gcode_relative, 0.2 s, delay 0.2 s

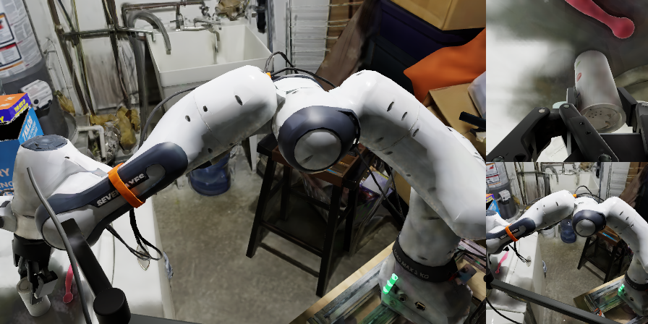R 426 718 63, 1 36 -93, -98 -16 -7, 42. Camera -196 648 756, 63 -47 -62, -60 -80 0

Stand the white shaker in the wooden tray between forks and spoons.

G91 G1 X4.4 Y-8.9 Z34.7 A0.0 B0.0 C0.0 S1.7
